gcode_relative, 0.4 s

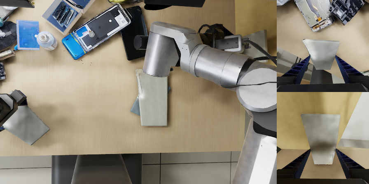R 381 -399 121, 6 -93 -37, -100 -8 4, 90. L 187 236 49, -12 -13 -98, 74 -67 0, 91. Camera 286 6 859, -3 -16 -99, 2 -99 16

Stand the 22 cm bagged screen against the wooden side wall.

T1 G91 G1 X0.7 Y-6.9 Z-1.9 A-0.2 B-0.1 C-0.1 S59.6
T2 G91 G1 X0.0 Y0.0 Z0.0 A0.0 B0.0 C0.0 S60.0
